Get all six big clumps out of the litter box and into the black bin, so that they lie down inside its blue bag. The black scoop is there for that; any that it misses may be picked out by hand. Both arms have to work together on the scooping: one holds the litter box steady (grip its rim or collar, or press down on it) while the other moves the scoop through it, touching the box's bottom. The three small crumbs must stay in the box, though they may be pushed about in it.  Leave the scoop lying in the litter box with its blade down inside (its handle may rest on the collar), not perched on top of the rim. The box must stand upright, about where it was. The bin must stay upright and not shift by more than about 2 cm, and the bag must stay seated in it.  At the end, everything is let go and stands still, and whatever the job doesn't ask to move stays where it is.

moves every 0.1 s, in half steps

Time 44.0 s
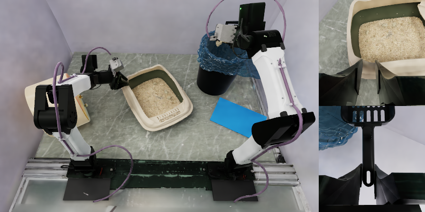C557 R597615400538549579503414551022 L467681398585534539539508408025

R498486502490492485490 L491554475477494506500
R500492498481482468490 L491554475475494505500
R503498492473472451490 L491554475475494505500
R503500490465462434490 L491554475475494505500
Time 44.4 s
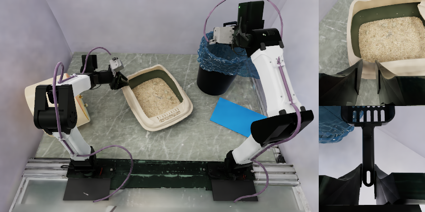C557 R596614401537549579485419557022 L467681398585534539539508408025

R503502488462458426490 L491554475477494506500
R505490487476468445490 L491554475477494506500
R505480487488480464490 L491554475477494506500
R507478487514512518490 L491554475475494505500
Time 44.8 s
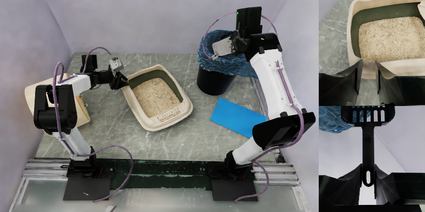C557 R596616401537551578458435563022 L467681398585534539539508408025

R507484487534540562490 L491554475475494505500
R507486487550562596490 L491554475475494505500
R505492488556572617490 L491554475477494506500
R503508486555578625490 L491554475477494506500
